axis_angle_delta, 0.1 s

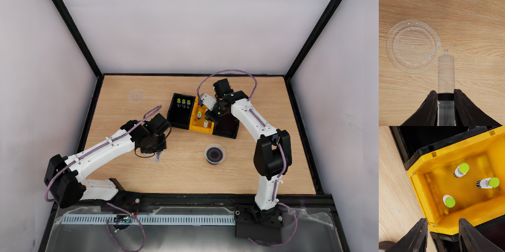R 397 -57 140, 22 38 -90, 90 -44 4, 30. L 213 149 141, 25 -9 -96, 24 -96 15, 15. Camera -133 -22 968, 49 5 -87, 11 -99 0

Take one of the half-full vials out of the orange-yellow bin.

right position: 2.8 2.4 -1.3; rotation: -0.44 0.34 0.83 5.0; gripper: 2.9
left position: 1.3 3.4 -0.9; rotation: 0.43 -0.83 -0.36 13.7; gripper: 0.0
